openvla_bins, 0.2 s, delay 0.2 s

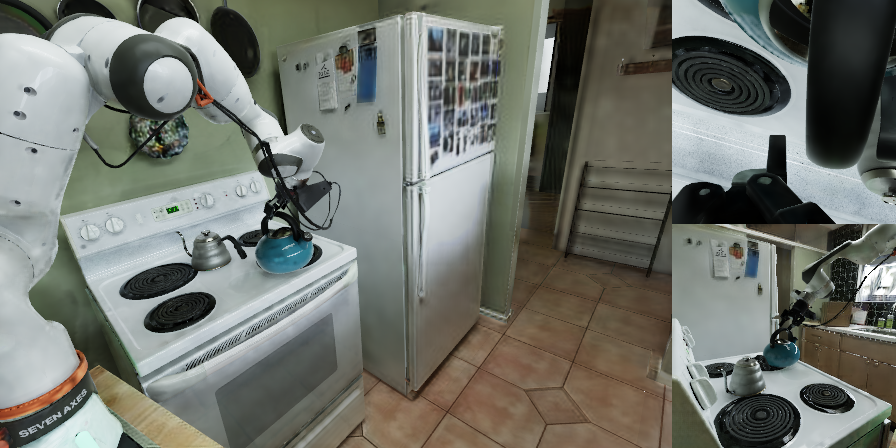R -194 -40 1073, -40 54 74, -52 53 -67, 62. Camera 837, -8 -93 -36

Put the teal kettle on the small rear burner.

128 128 127 128 127 128 179
